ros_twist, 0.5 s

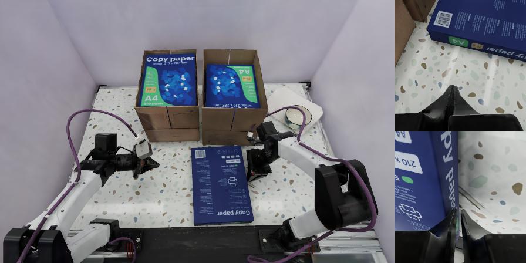R 217 -191 37, 1 33 -94, 6 -94 -33, 9. L 238 160 125, 28 -86 -43, -95 -32 1, 0. Camera -80 -1 851, 54 1 -84, 0 -100 -2

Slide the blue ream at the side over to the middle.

right_twist: {linear: {x: 0.005, y: 0.066, z: 0.003}, angular: {x: -0.03, y: 0.00, z: 0.00}}
right_gripper: {position: 0.010}
left_twist: {linear: {x: 0.000, y: 0.000, z: 0.000}, angular: {x: 0.00, y: 0.00, z: 0.00}}
left_gripper: {position: 0.000}
